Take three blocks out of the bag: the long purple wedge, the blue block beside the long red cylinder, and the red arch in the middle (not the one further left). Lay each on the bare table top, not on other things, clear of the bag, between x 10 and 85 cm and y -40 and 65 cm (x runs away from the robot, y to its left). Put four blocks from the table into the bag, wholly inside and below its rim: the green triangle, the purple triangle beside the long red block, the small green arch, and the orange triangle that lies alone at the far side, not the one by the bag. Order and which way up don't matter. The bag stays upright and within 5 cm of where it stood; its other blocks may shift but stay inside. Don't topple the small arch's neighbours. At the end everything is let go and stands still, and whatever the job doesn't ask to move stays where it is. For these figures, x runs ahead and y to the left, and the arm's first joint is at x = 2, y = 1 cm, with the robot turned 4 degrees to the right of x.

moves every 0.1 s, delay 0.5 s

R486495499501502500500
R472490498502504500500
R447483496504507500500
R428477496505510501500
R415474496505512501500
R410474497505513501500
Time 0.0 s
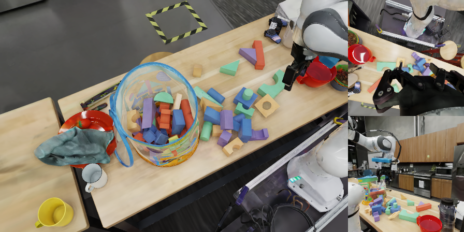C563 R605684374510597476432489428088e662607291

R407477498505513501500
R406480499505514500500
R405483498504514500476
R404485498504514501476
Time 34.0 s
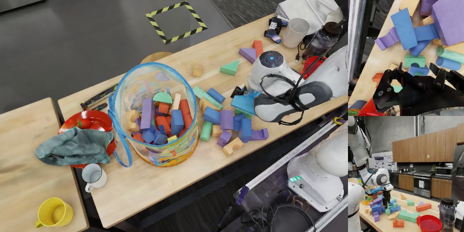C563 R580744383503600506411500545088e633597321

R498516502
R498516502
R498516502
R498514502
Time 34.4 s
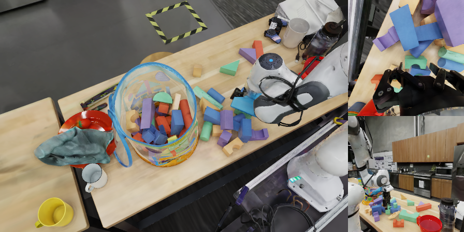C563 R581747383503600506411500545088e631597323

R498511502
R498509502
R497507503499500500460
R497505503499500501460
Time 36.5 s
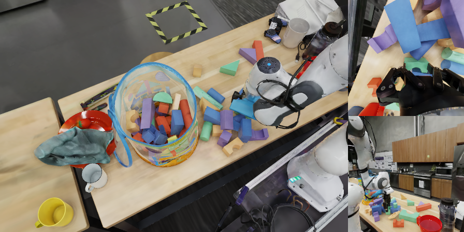C563 R581749384503600505411500546069e631597324

R474401495494493502490
R468405495491491502490
R460409494489489502490
R455412493488488502490
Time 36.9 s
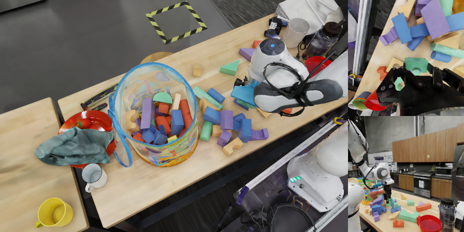C563 R579725387505600507411501546069e641598309

R448417491486487501490
R442421489485486500490
R433428486484485500490
R427433483484484499490
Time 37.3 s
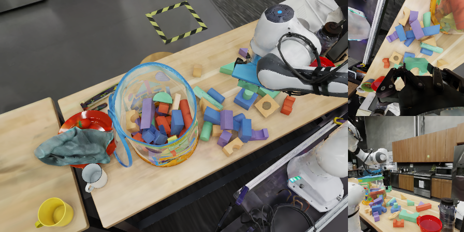C563 R572697388504600505409502541069e649600301

R419443477484484499490
R415450472484483498490
R411466465484483498490
R410478460484483498490
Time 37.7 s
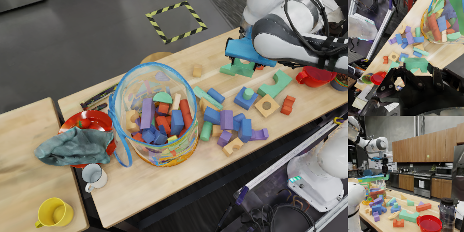C563 R558673385503600498405504531069e644598307

R413498454484484498490
R418513449484485498490
R428530446485486497490
R437542444485487497490
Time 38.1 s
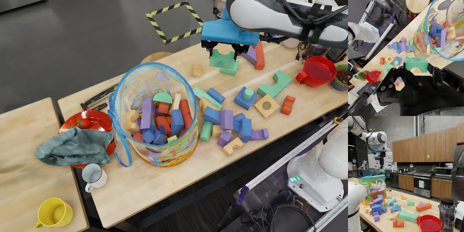C563 R536658378505599488402507516069e632597320

R449552444486487498490
R455559446487488499490
R466566448488488500490
R474571450489488501490
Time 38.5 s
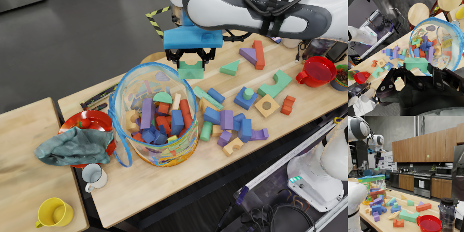C563 R513662365509597477400509499069e616600331

R485575453490489501490
R493576455490489501490
R500570461492491501490
R504563467493492501490
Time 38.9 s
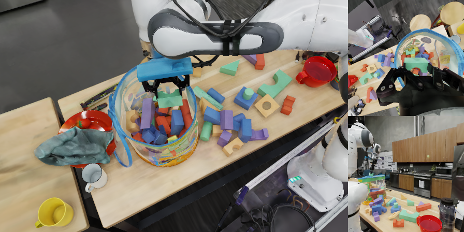C563 R499681350516593468402512487069e603606337

R505551474494494501490
R505541480496496502490
R504528484497497502490
R504518486498498502490
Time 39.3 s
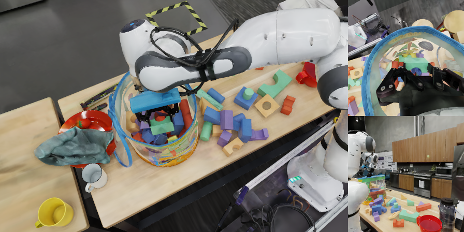C563 R495705339520590462404512476069e595611340

R504509489
R504505492
R504503494
R504502495
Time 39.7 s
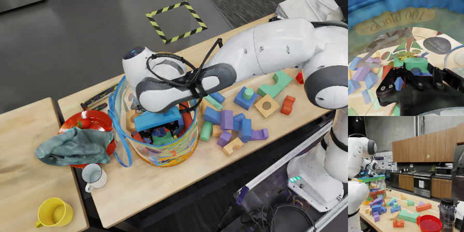C563 R496721334522589460404511472069e591614341

R504502495
R504502495
R504501496
R504499497
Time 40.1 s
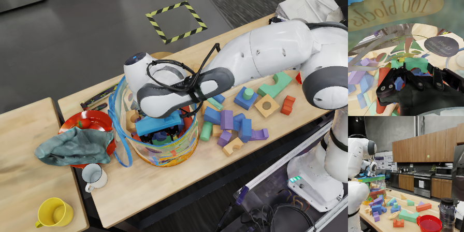C563 R496723333521589460405510472069e590614341

R503498499
R502497500
R502496500
R502497500
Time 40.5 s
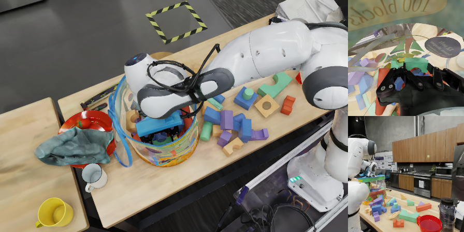C563 R497724332521589459405510471069e590614341

R501497500
R500498499
hold
hold
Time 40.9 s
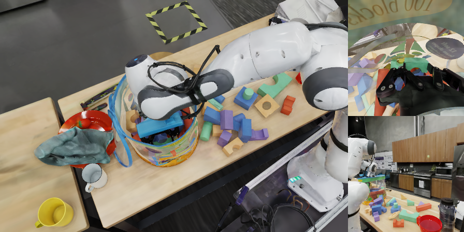C563 R497724332521589459405509471069e590614341

hold
hold
hold
R499500499499500500520
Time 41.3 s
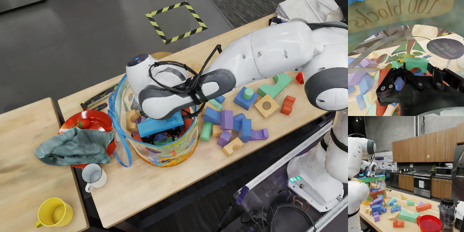C563 R498723332521589460405510471069e591613340

R499500500499500500520
R499500500499500500520
R499500500500500500513
hold
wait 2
